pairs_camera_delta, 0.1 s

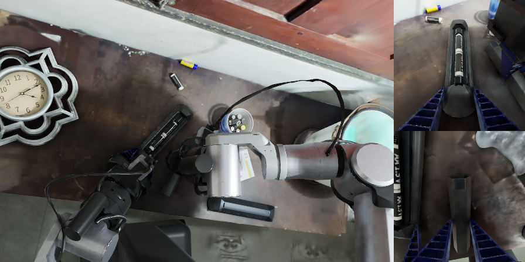R -50 108 875, -34 9 94, 85 47 26, 32. L -140 66 850, 34 -54 77, 70 69 18, 50. Camera 866, 33 -9 -94

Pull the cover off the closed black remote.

R: position x=-2 y=+1 z=+4 rotation rx=+0.1 ry=+0.0 rz=+0.0 grip=-32 | L: position x=-2 y=+1 z=+1 rotation rx=-0.3 ry=-0.2 rz=+0.0 grip=-41
